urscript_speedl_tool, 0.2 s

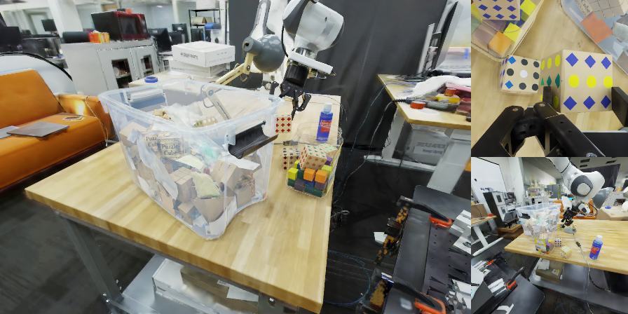R 155 260 745, -34 83 -45, -94 -34 9, 61. Camera 433, -1 49 87, 100 2 0

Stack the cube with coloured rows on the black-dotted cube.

speedl(in_tool([-0.015, -0.012, 0.024, -0.02, -0.01, 0.02]), a=5)
rq_move(189)
